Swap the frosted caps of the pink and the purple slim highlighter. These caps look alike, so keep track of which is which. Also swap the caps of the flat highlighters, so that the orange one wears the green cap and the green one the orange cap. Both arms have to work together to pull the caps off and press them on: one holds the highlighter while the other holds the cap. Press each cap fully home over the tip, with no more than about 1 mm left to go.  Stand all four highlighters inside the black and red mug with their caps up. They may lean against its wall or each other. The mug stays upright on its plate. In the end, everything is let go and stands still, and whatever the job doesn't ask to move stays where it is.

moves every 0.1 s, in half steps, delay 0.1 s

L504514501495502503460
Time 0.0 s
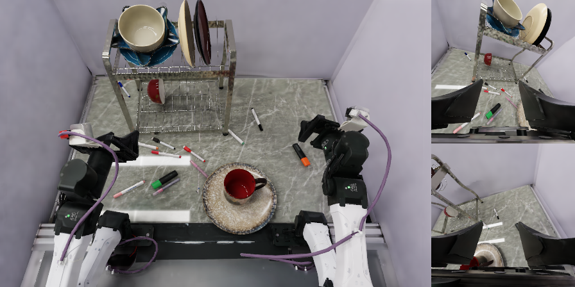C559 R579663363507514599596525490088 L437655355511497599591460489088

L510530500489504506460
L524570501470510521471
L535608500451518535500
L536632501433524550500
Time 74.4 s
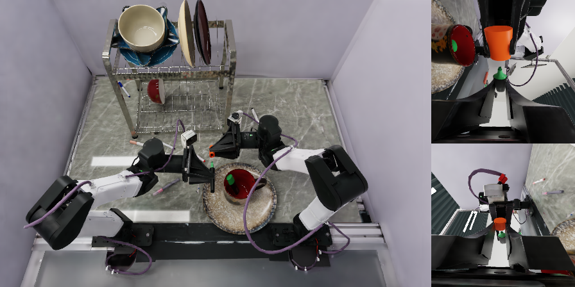C559 R499682352400502502502600497025 L504679330600505498505400505026

R502496502 L500492502
hold
hold
hold
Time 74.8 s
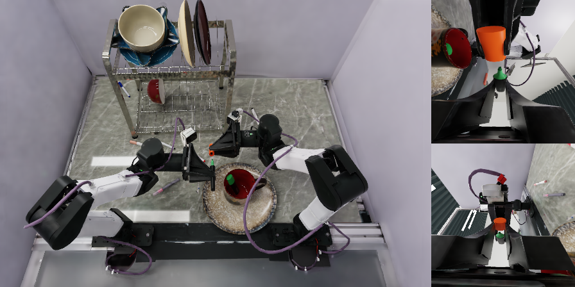C559 R499682352400501502501600499025 L504678330600503499503400504026

hold
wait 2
R501496492 L500504500
R501490486
R503490476 L500504500
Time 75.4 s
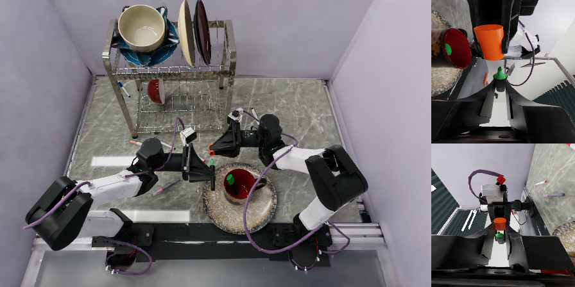C559 R499681352400501502501600499025 L504678330600503499503400503026

R502492466
R501502462
R502516458493500495490
R498524455491498494490 L499504508
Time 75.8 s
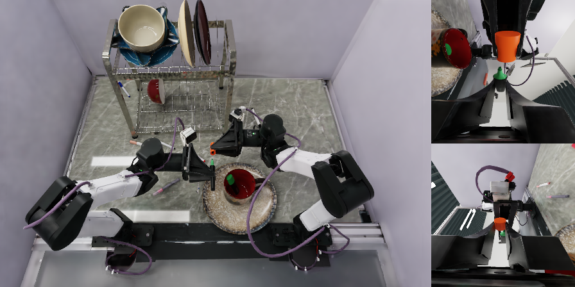C559 R500677350400499504499600503025 L504678330600503499503400504026

R498524455491498494490 L499502518
R501522441491488494490 L498502540500490500490
R506522428491476494490 L497502560500478502490
R507522418493466495490 L495508570498470502490
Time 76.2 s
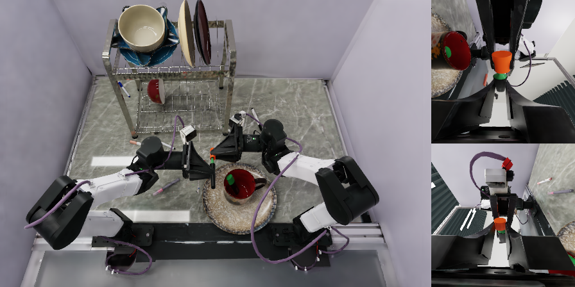C559 R499678346400500504500600501025 L504677333600502500502400502026

R511520410495460495490 L492510576498464502490
R514520405493456495490 L493510582498462502490
R514520405493456495490 L493510580498462502490
R515518397495452495490 L491510590498456502490
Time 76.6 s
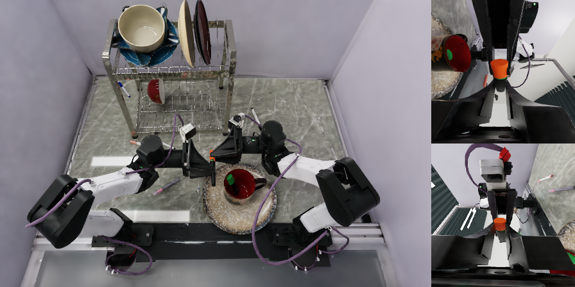C559 R499678345400500502500600501025 L504677334600502501502400503026

R517518391495448495490 L490508594498454502490
R519518390495446495490 L490508598500452502490
R520518386493444495490 L490508604500448502490
R519518379493442495490 L489506610500446502490
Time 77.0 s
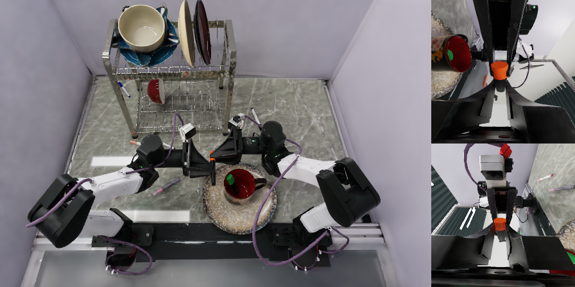C559 R499678344400500502500600501025 L504677334600502501502400504026

R520518374493438495490 L488506616500442502490
R521518370493436495490 L487506620500440502490
R523518370493436495490 L487506620500440502490
R523518370493436495490 L487506620500440502490
R523518370493436495490 L487506620500440502490
R523520370493436495490 L487506620500440502490
R523518370493436495490 L487506620500440502490
R523518370493436495490 L487506620500440502490
R523518370493436495490 L487506620500440502490
R521518370493436495490 L487506620500440502490
R516518403493454495490 L492508584500458502490
R512516439493472497490 L495510550500476502490
R505514472493488497490 L497512516500492502490
R501514504494506497490 L499514484500510502490
R502514502494504497490 L499514485500508502527
R500514500494504497490 L498514487500508502527
R501514496494502497490 L500514490500506502525
R499514494494502497490 L500514490500506502500
R501514494494500497490 L500514492
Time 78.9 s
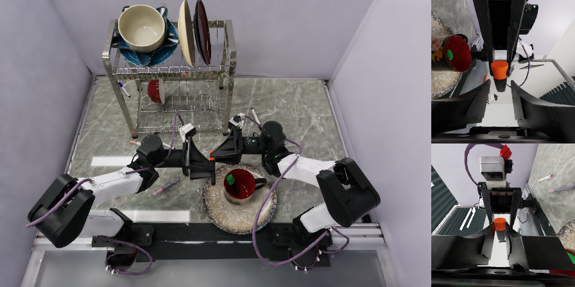C559 R499678344400500502500600501025 L504677334600502501502400504051

R499514494494500497490 L498514491
R501514494494500497490 L499514494
R520514494494500497490 L481514494
R536510491494500497490 L464512497
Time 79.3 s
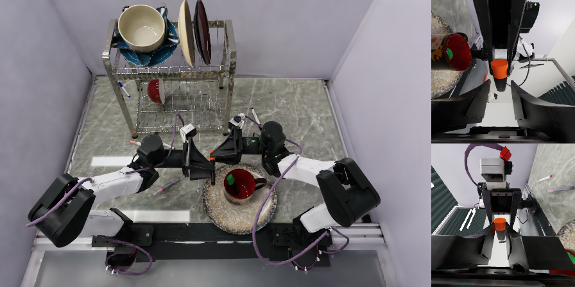C559 R499680344400501503501600500025 L504678333600503499503400504051

R545504490523510494490 L442538515483486517478
R545494488555520490490 L427560533465472532478
R536494484583526481490 L441582542449460553484
R528504491597532472490 L459606543436454569500
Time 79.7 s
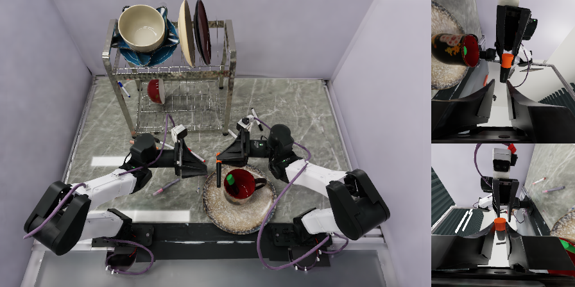C559 R506677341401502511503598517025 L495682338599512509511402514030

R522522502599536460490 L481622545429452584500
R519538508597538449490 L485622548431450595500
R517546507595536439490 L484624544437454604500
R520540512599534431490 L478630539440458613500
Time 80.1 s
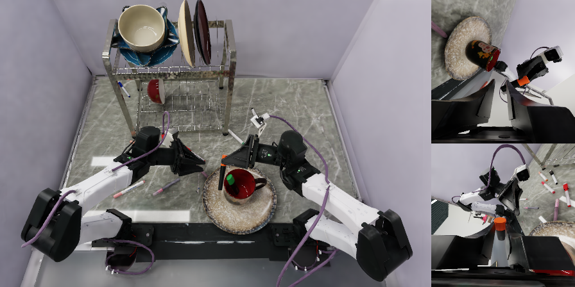C559 R509677339405507529524577559025 L495696348584551519538420547030

R523530517600532425490 L469632535445464618500
R526514521602528424490 L461628533450470623500
R541500518593524426490 L453626532456476622500
R557494513586522431490 L449622531458482622500
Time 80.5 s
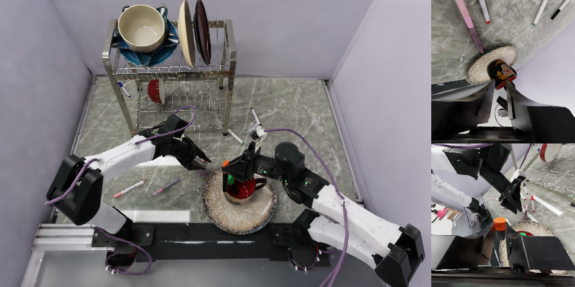C559 R511682337412520544548533581025 L497715357545589511563460567030

R566488506560518450490 L445602520466488602500
R565482500540514469490 L443578510474492583500
R546482505522510482490 L443542489484494554500
R524482504514506490490 L452510485491494535500
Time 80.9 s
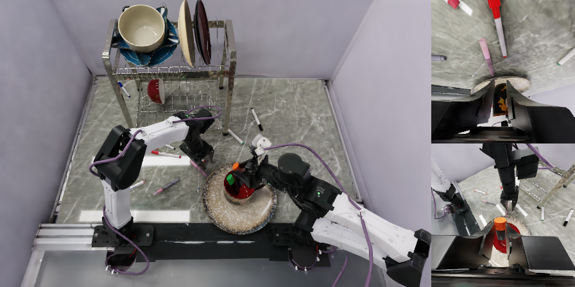C559 R520681336420524555557504582025 L494731363508600499570495571030

R507488507507502493490 L465496483496494524500
R499492506507500497490 L474492485497494518500
R495504503506498499490 L480492488497496514500
R495520505506498501490 L484492489498496512500
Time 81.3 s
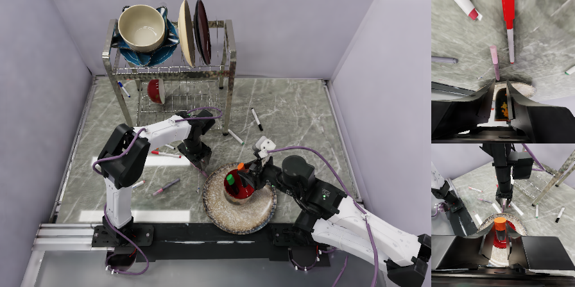C559 R522683336422526556559501581025 L491732362503600498570499572030

R495558503506498501490 L487492491498496510500
R493584505506498503490 L489494492499496508500
R491588504507498505490 L493494495
R488576508511498508490 L496496497
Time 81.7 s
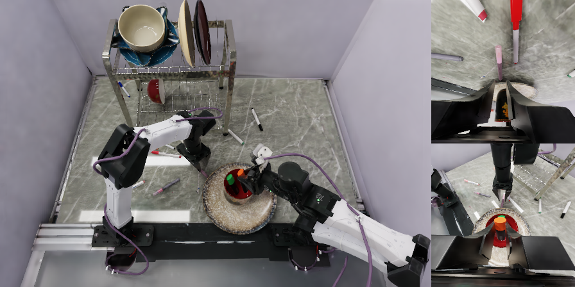C559 R523699335423532556559501581025 L489731361498600497569503573030

R484544509514498513490
R482518511515498515490 L502496502
R482494511515498515490 L504496503
R482484509514496513490 L504498503
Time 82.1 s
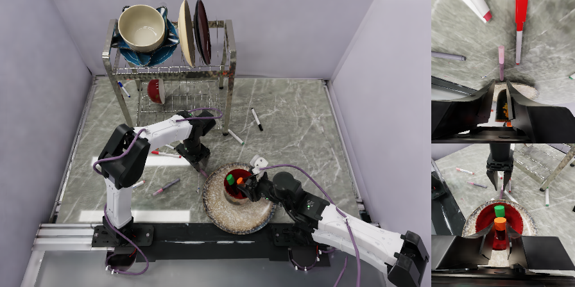C559 R523710336423530556559501581025 L489731360497600496568504573030

R484480507510496510490 L504496503
R487480506509496508490 L504496503
R487484504507496505490 L504498503
R489486502507496503490
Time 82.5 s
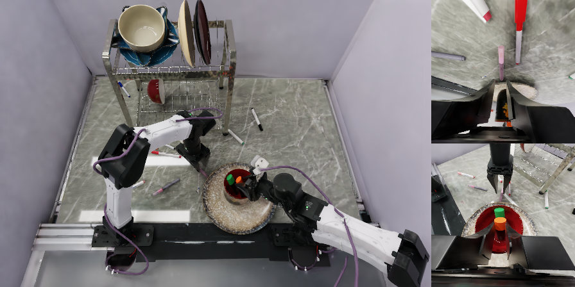C559 R523709336422527557559501581025 L489731360498600497568504573030

R489488502506496503490
R491490502506496503490
R492490500
R496492499
